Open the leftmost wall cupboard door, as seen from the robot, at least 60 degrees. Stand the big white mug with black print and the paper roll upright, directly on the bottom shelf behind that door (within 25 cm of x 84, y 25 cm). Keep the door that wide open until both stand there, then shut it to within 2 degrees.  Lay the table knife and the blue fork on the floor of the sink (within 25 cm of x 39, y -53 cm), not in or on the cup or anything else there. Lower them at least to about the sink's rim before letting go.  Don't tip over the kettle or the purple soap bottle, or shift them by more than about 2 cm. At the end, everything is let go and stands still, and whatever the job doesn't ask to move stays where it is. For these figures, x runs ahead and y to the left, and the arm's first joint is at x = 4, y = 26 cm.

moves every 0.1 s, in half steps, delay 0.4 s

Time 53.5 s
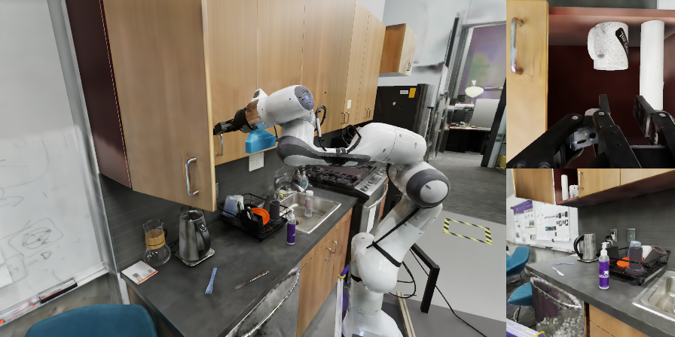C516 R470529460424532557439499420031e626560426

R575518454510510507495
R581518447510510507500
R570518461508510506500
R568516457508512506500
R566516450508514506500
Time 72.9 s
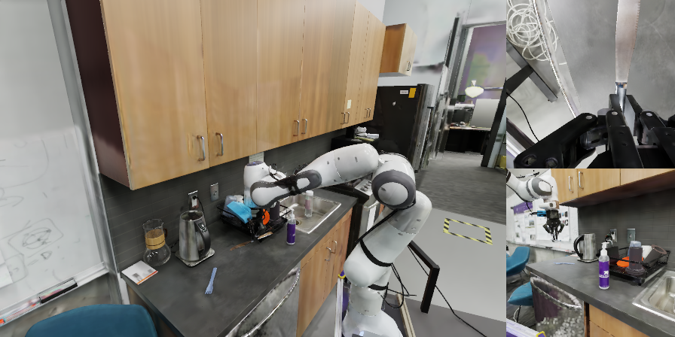C516 R502650481500600504445497583012e604557421

R504494498
hold
R502504504
R500504503
R500506503
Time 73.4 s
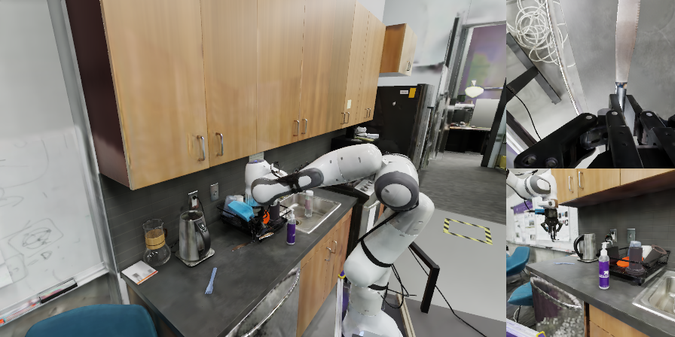C516 R503647478500600501442499581012e605557419

R500506503
R500506503
R500504503
R498502503
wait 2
R497500508e496500502
R498498526500498503490e492498507
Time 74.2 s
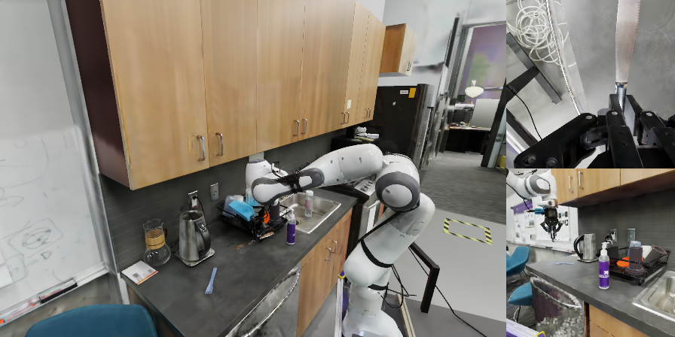C516 R504648478500600501442499582012e605557419

R497492556501496506490e488498516
R499486590500492510490e481496525
R503478628500490513490e475496539
R510474661501488516490e468494551
R522470688504486518490e467494563
R540470710507486518490e468496571
R563470727509484517490e470498578
R588472737513484515490e474500583
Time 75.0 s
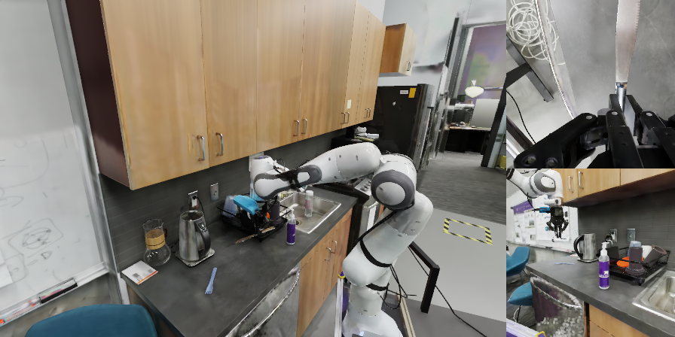C516 R507646491496600501440497580012e604557421

R615474742517484513490e479502587
R640476738520486510490e486504587
R663478728521486506490e493506588
R680480712523486503490e500508586
R691482692523486500490e504510581
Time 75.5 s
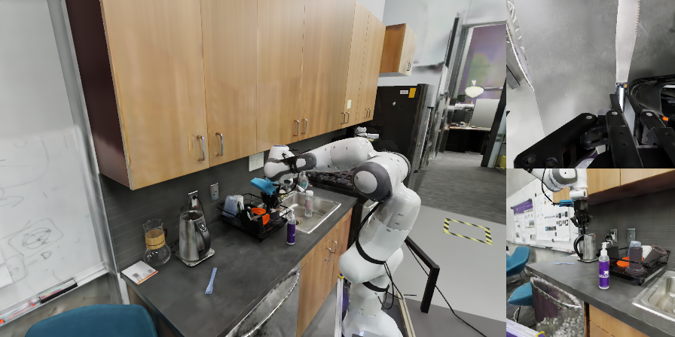C516 R525640536485599507434484573012e600557432

R692486670524488495490e507512576
R686488645520488493490e510512569
R670490620519490492490e511512561
R644490598517492491490e510512553
R610492577513492493490e509510544
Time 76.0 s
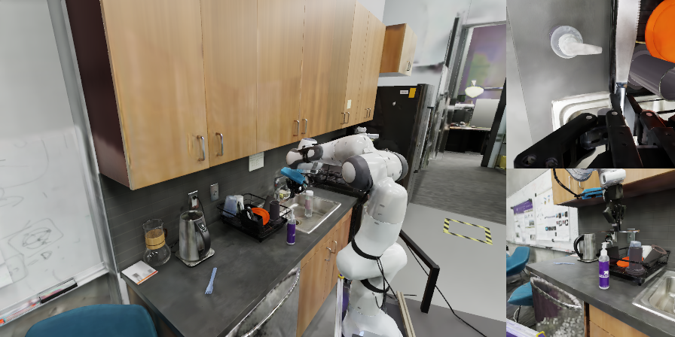C516 R560637571482597519429474566012e600557444

R567492554509494495490e504508534
R526494538505496496490e501506526
R501496528504496498490
R490496523
R488496519
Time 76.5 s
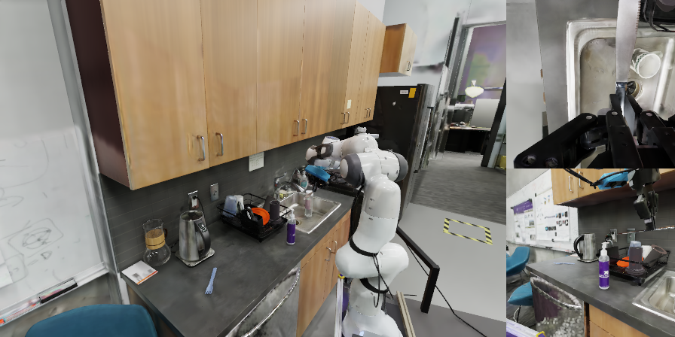C516 R595636590486595528425472560012e603559452

R489496517
R489496517
R489498514
R491500511
R494500508
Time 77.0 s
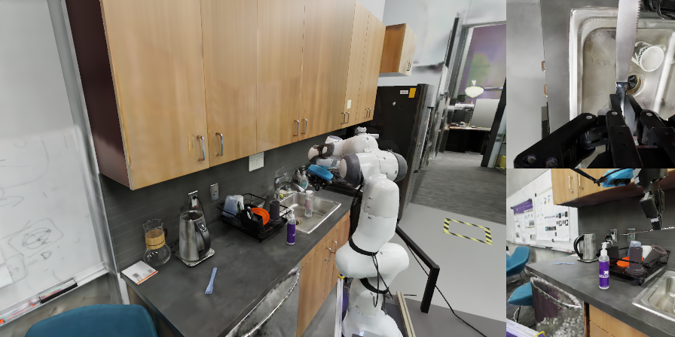C516 R596636591487595528424472559012e603559454

R498500503
hold
hold
hold
R500526510
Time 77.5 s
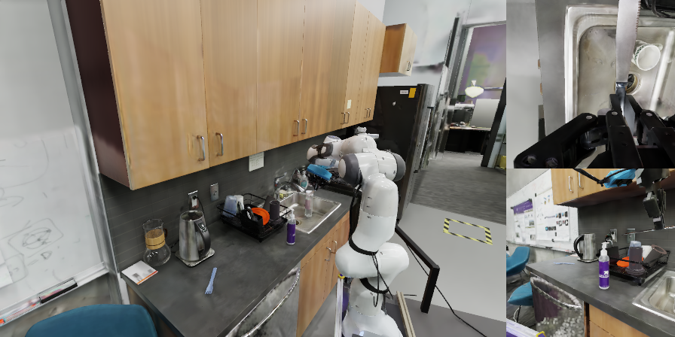C516 R595635593487595529424471558012e603560455

R501554521497502498490
R503580532
R501572528
R502574534494500498490
R500572536494500498490
R501576541494500498490
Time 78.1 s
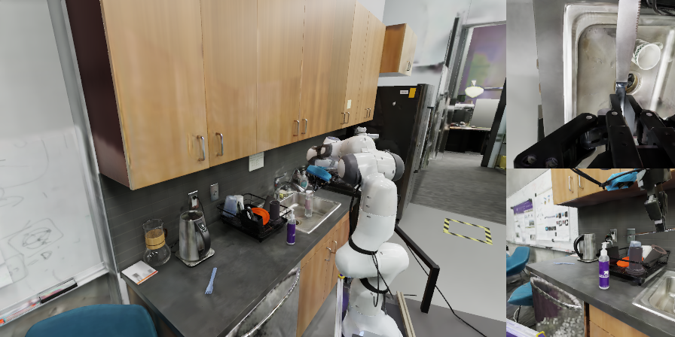C516 R595639595487595529424472558012e603560457

R500560536
R501566538496500499490
R502568540496500499490
R502578544494500498490
R502562537
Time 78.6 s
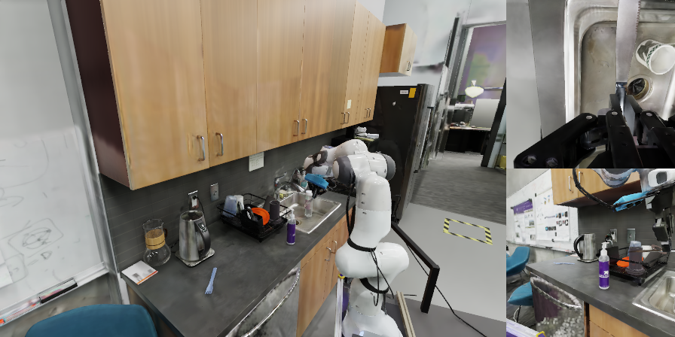C516 R595655601489596525424475560012e601565468

R504564541
R505566546497500498490
R507574550495498496490
R506560542
R508562549
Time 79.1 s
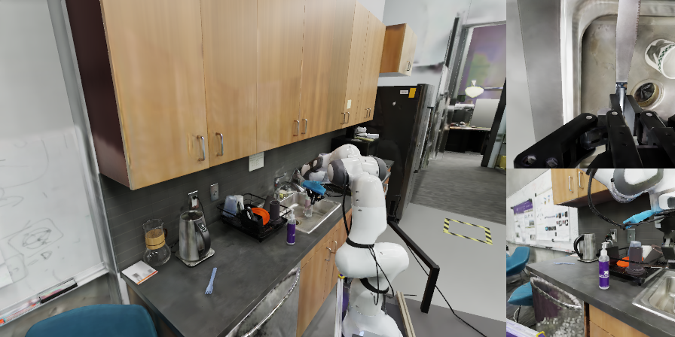C516 R595667606490597522424478561012e600570477

R511564554497500498490
R512570560
R511556549
R511560554497500498490
R511562559
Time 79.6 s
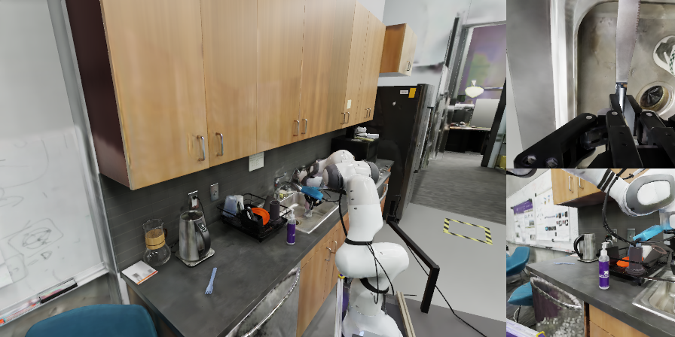C516 R595680614491598520423481561012e599579488

R512568567497500498490
R511554551
R509562547
R509568544494500498490
R506562538494500498490
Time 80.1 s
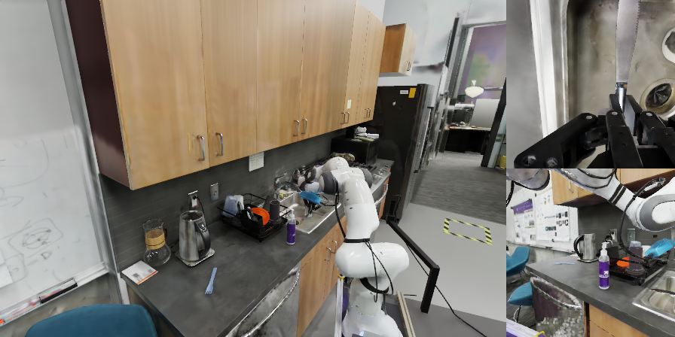C516 R596692623493598519423482561012e598590497

R504568534
R504572528
R503576522
R503578520
R502554517
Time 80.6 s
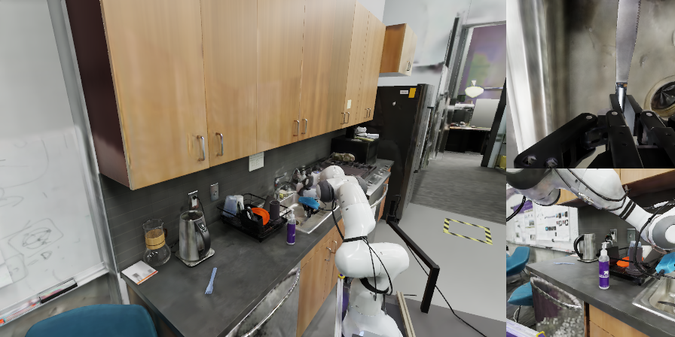C516 R597704630494598519422484561012e598602505

R503530515
R503508512500504503519
R504496511500504503519
R505492506500504503519
R503496502499504502509
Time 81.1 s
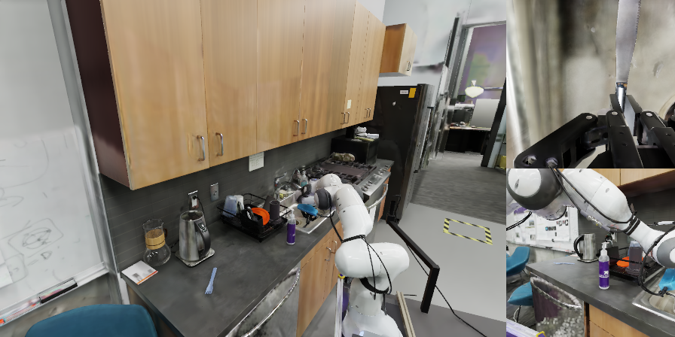C516 R596718632495599516422486561012e598612509

hold
R501504496
R501504496
R501502496
hold
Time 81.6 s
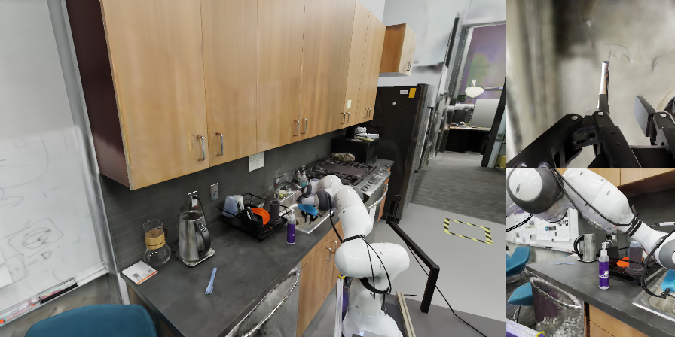C516 R597716634494598518422484561032e599614510

hold
hold
R505454491
R508406483
R507370458501498498500
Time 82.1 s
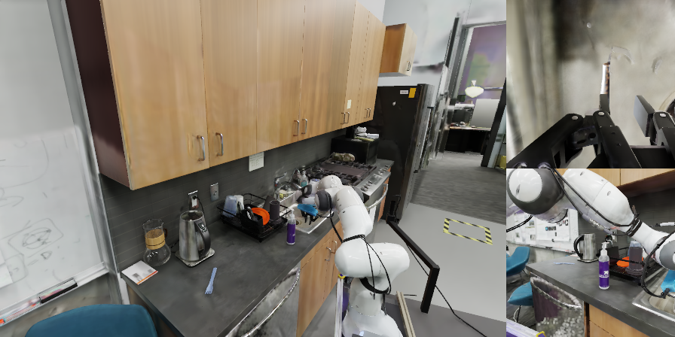C516 R596717634494598517423485562031e599613510

R505346431502498501500
R502350396503498502515
R501396397499498502515
R496408381500496503511
R493410371503494502515
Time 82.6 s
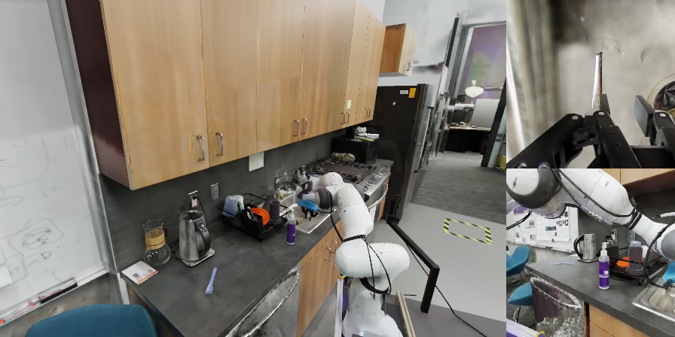C516 R597704635493598519423483562031e599606507

R493398361506494502513
R495420385506494502526
R497412379508494503518
R499408376508494503508
R501396367509494502500
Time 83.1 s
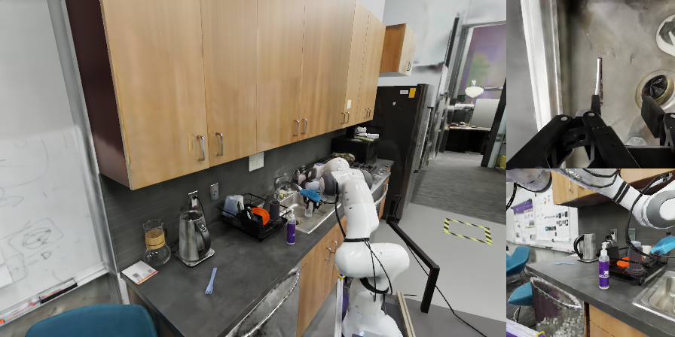C516 R596684622491598520424480562053e600586494

R502384360510494503500
R500414384509494502500
R503416381506494502500
R504414377504494501500
R505404368504494501500
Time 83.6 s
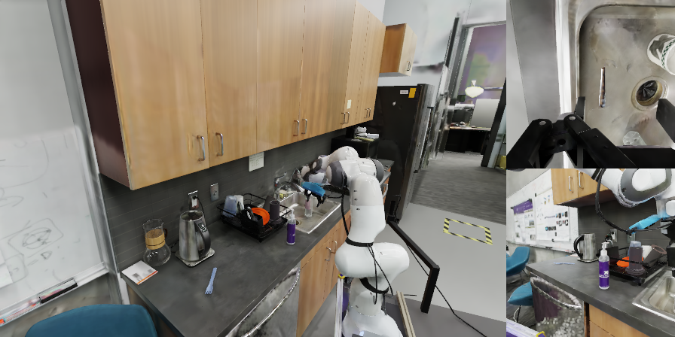C516 R596665606489597523425477562071e601570477

R504390360506496502500
R503420384
R505422382
R506422381503500502500
R505410375505500504500
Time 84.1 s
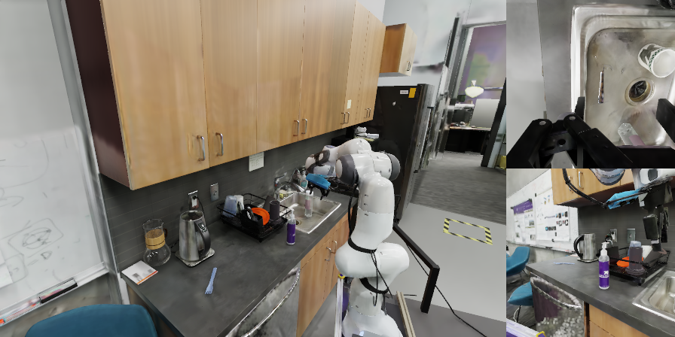C516 R596646591488596527424474559071e603561457

R505396368506500505500
R506390364506502505500
R508392362506502505500
R507432392
R506474426
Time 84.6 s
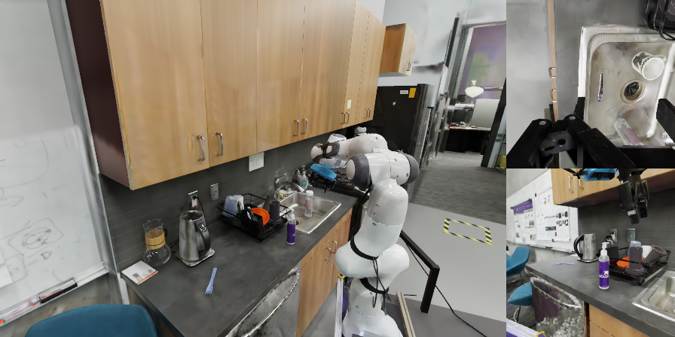C516 R595626575486595529424471558071e605557437

R506508456
R505526476
R505528484
R505522486
R506514489
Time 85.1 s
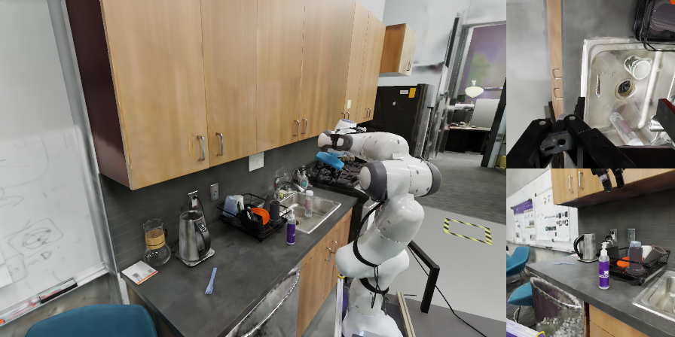C516 R596609560484593532425467557071e607557419

R505506494
R504498495
R500496497
hold
hold
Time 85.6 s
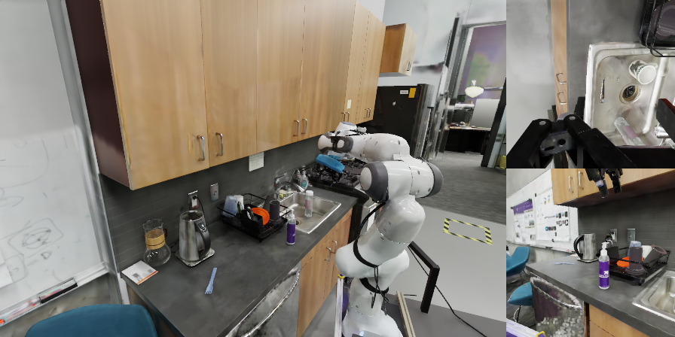C516 R596613558484594530425469558071e607558418

hold
R498502503
hold
hold
hold
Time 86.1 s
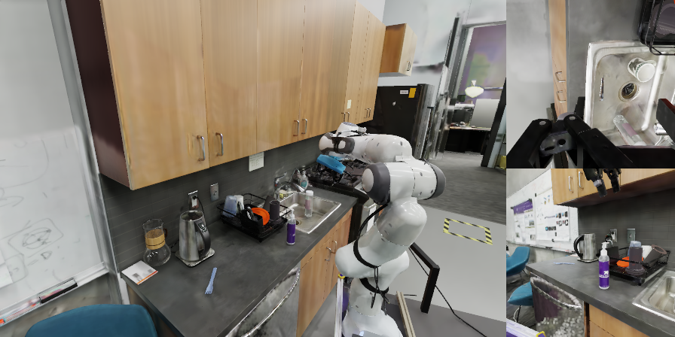C516 R597613557484593532425467558071e608558416

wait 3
R491504505e501498508
R459516511498496499500e503496520
R411532517496490499500e504494534
R353554521494486498500e503492552
R299574515491482498500e498490572
R250594500491478498500e485492585
R213608474490474497500e472494592
R293580474492482497500e472496569
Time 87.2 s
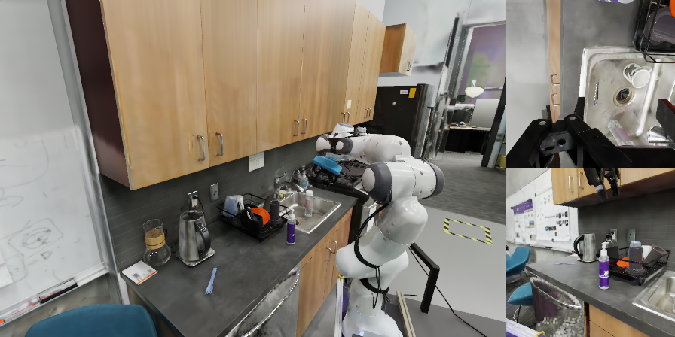C516 R586616559483594530422468554071e608557420

R281588448492480497500e460500568
R260596412494478495500e447502565
R315572426495484496500e456502547
R285588386495480496500e441506548
R273602349494476498500e426510544
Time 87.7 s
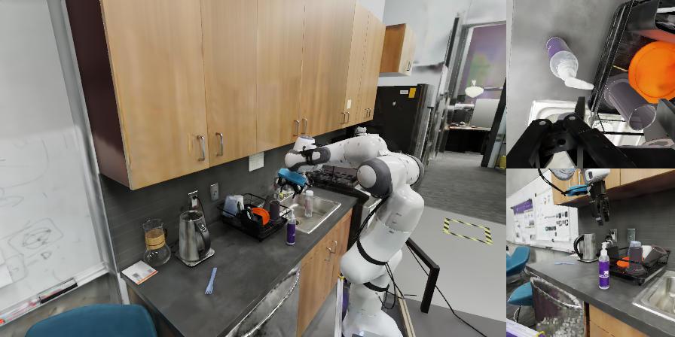C516 R539633554479595522414472541071e605556433

R330578380496482499500e441508531
R319592341495480496500e429512526
R327598314495478496500e423516519
R373572357497484498500e440512512
R377578332496482499500e435516506
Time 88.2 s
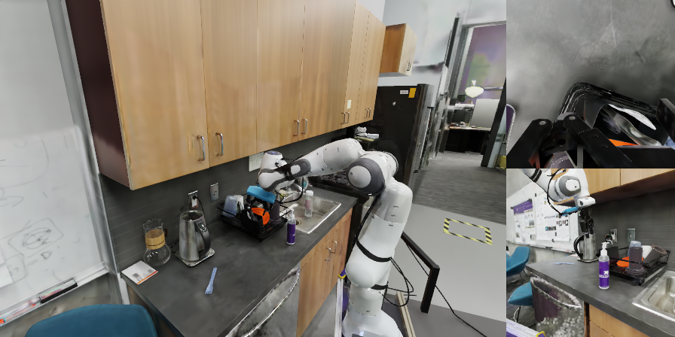C516 R495650529478596516407474526071e595557440

R393578327496482499500e434518497
R402580316497482498500e435518490
R419572332497486498500e438518485
R449552385497492498500e454514487
R477528452e474508495
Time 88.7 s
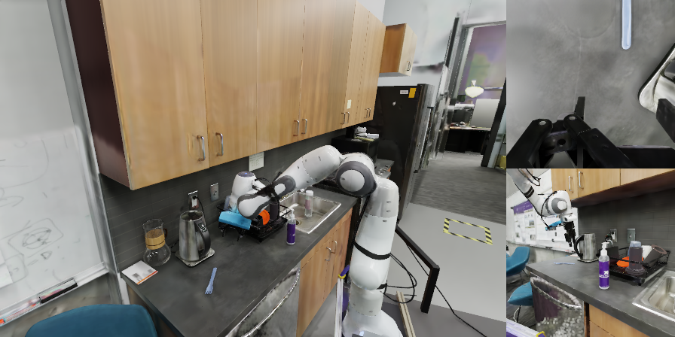C516 R468666495477597510404476512071e583560442

R494510498
R499500517
R499496514
R498498509
R496498505
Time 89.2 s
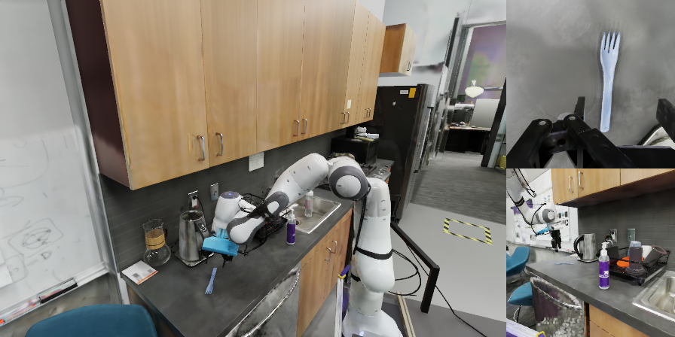C516 R458676471477597506403477504071e576562440

R496498505
R496498505
R498498503
hold
hold
hold
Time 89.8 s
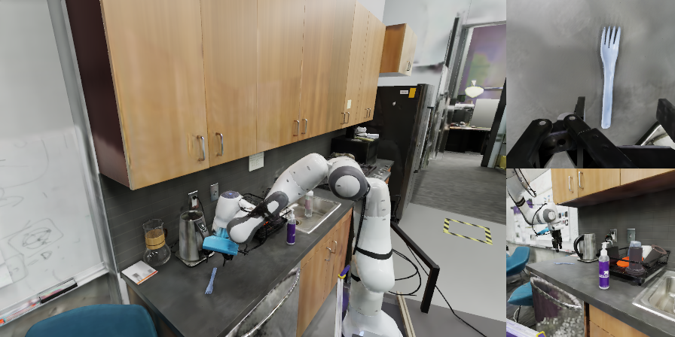C516 R458675473477597507403476505071e575562441

hold
hold
hold
hold
hold
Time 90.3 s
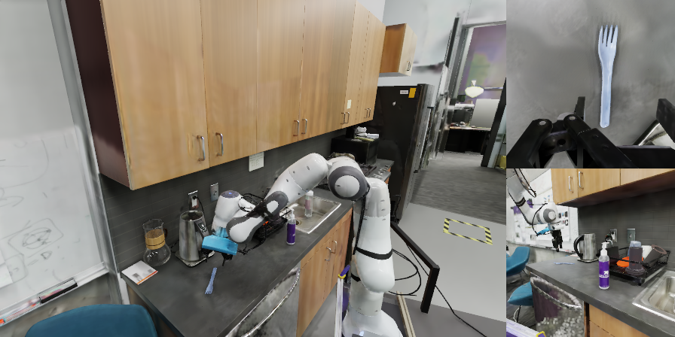C516 R458675473477597507403476506071e575562441

hold
hold
R493526510497498490500
R484552521495498481500
R474570528493498477500
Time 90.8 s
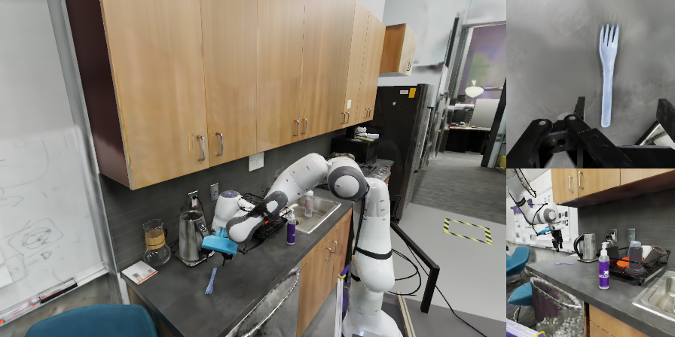C516 R458675473478597507403477506071e573563441

R464586533492496474500
R460594535492494474500
R460590532493492477500
R465592523494492485500
R472594514495494491500
R481578505495494496500
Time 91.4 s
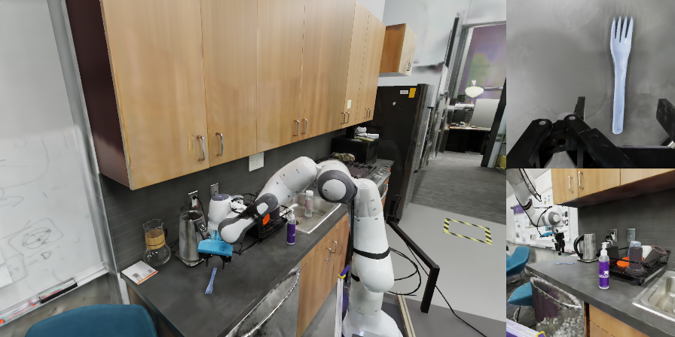C516 R457686477492600504401492508071e564568444

R486558502497494500500
R484530501498494503460
R484512501499494504460
R486500499498494506460
R490502500499494504460
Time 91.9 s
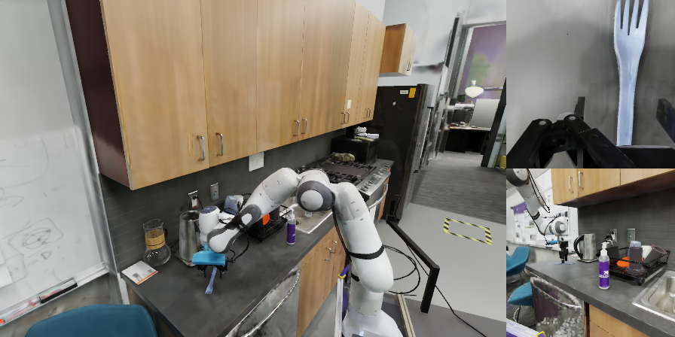C516 R454702480501600501400501508071e553577448

R494504498499494504460
R497506498498494503464
R498508496498496503475
R500508497499496502485
R501508498499498502486
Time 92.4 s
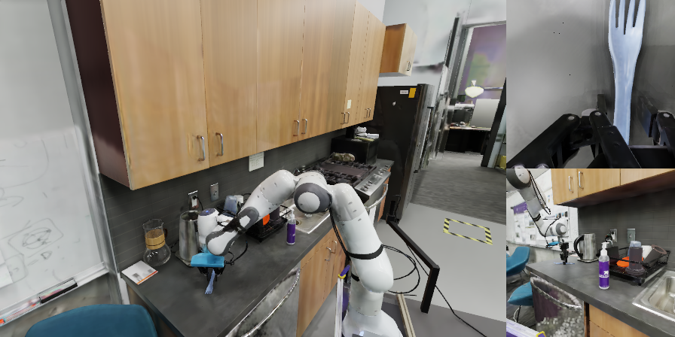C516 R453703481500600502400500507025e551578449

R501508498499500502486
R501508498499500502486
R503508500
R504508498
R504508498
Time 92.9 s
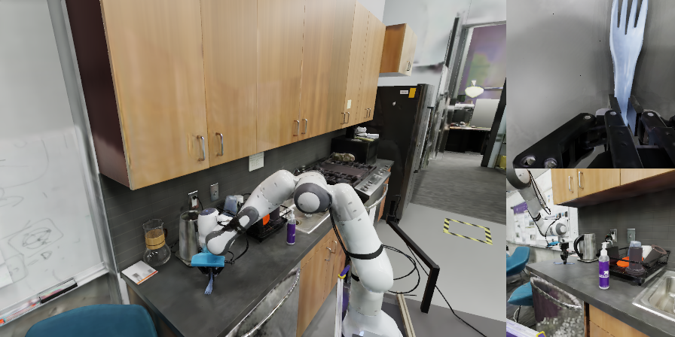C516 R452703480499600501400499505014e551578449

R506508499
R512460501
R518412503
R549378515
R585352525
R583378521
R605384520
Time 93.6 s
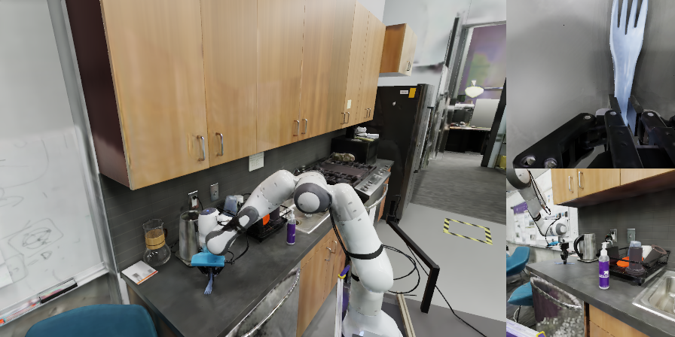C516 R452702480499600500400499505014e552578449

R621392520
R637386525
R612408515
R616402516
R623398517
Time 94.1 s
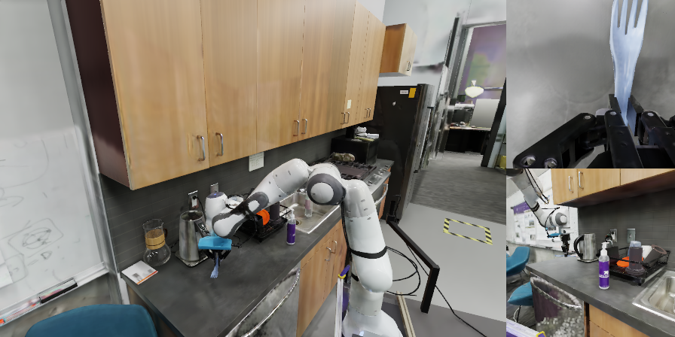C516 R462683486498600501400498505014e565568447

R636388524
R611408517
R615404518
R622402518
R636392526
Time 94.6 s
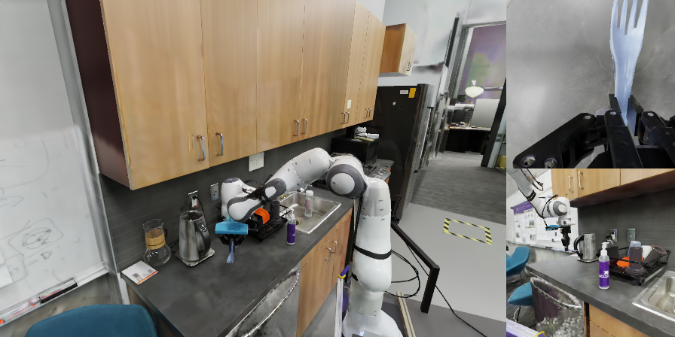C516 R478670492498600500400498505014e579561444

R610412521
R616408523505500496490
R625406525505500496490
R637396532506500495490
R612416525505500496490
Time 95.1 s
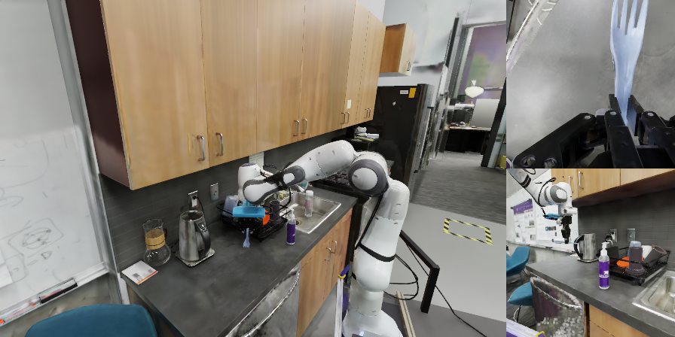C516 R495655497498600498400498505014e595557439

R580442511505502496490
R550470501505500496490
R535486497505500494490
R530490500505500494490
R527488501505502494490
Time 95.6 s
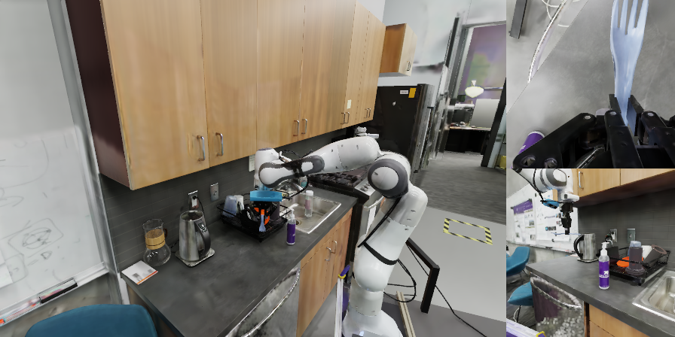C516 R512640503496600498400496505014e609556434

R523486500504502495490
R517486498
R511490499
R504496498
hold
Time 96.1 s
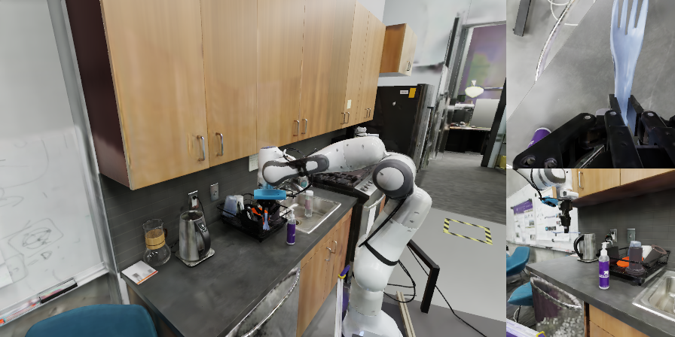C516 R515639503498600500400498504014e612557433

hold
R497504500
R496502502
R496502502
R496500502
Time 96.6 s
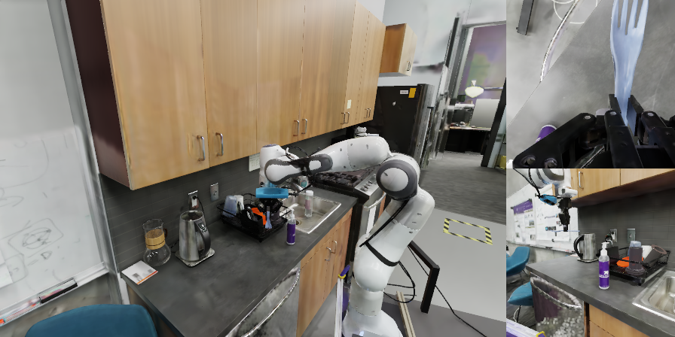C516 R517638502499600500400499505014e614557432

R496500502
R496500502
R496500502
R497500510502502501490e494500501
R502498537503506502490e486498502
R512496577504512505490e475498503
R525494625505520509490e461496508
R542492668507526513490e447496517
R564492703508530516490e437496530
R588492724508532519490e434498543
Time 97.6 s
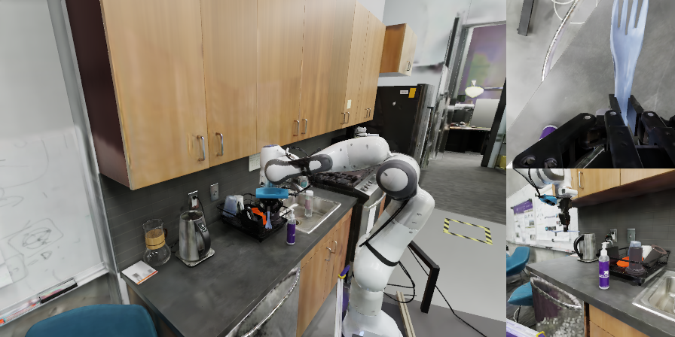C516 R518638505498600501400498508014e613557432

R615492737510534520490e437502560
R643492744513536520490e444504573
R669494736514536518490e455508582
R616496664509522515490e469508567
R628496651510522513490e480510568
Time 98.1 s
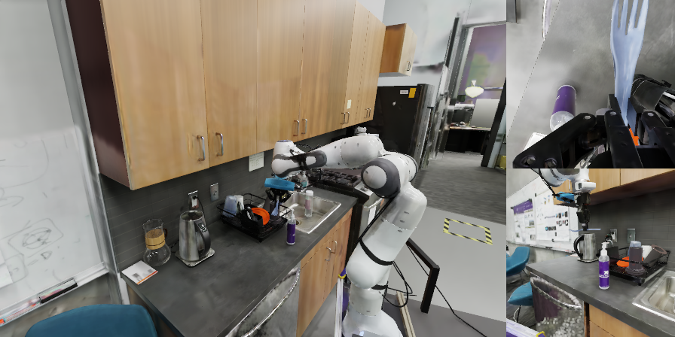C516 R535636541492599510405489531014e607557435

R640494646513522513490e490512568
R669492647516526512490e499514570
R682494634517524511490e506514568
R658496609514518508490e508514559
R604498578511510506490e506512545
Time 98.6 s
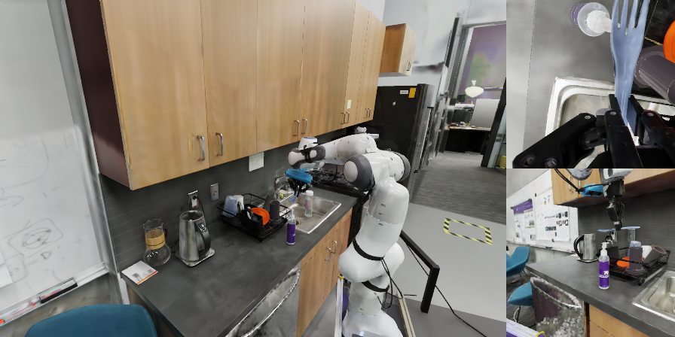C516 R566636574488597520416480550014e602557445

R548496549508504506490e501508531
R510494533506498505490
R496494525505496504490
R494492521505496504490
R495494519505496504490
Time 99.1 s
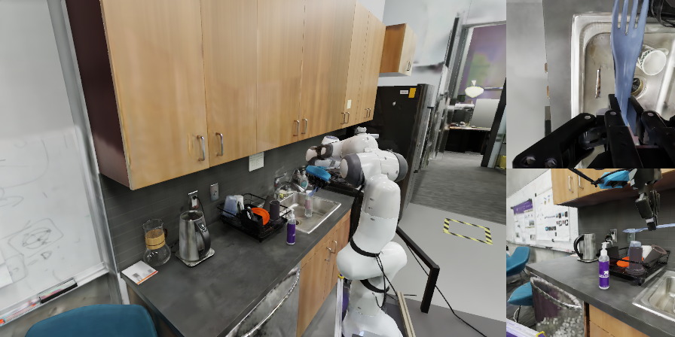C516 R594636589489596527424474560014e603559452

R497494518505496504490
R498496516503496502490
R501498511
R502500507
R503500502
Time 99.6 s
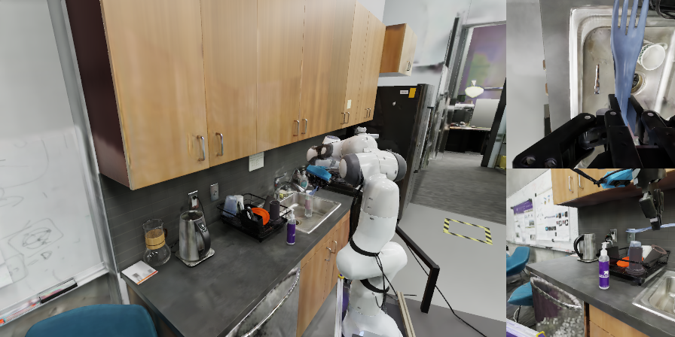C516 R595635592488595529425473560014e603559454

hold
hold
hold
hold
R500528510500500503490
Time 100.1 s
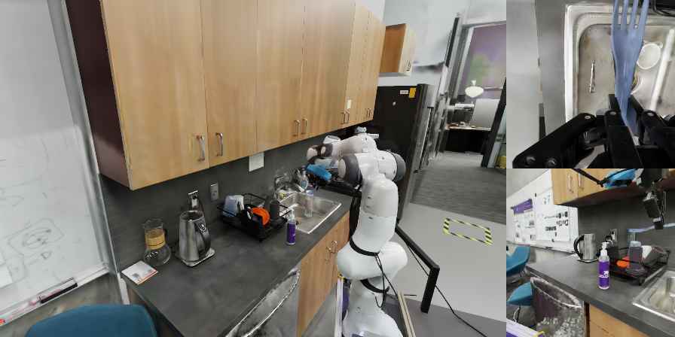C516 R595635593487595530424472558014e603560455

R500554523
R502580534499500504490
R502570527
R501574528499500504490
R500574533
R500578536501500506490
R501560528
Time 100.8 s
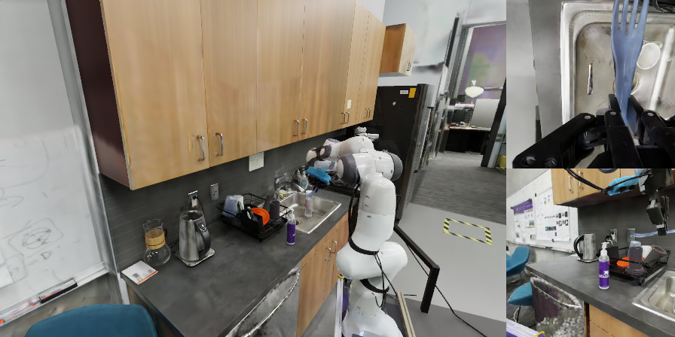C516 R595643597485594530425470558014e602561460

R500564533
R499566537500500503490
R497576543501500506490
R499560534
R498564539
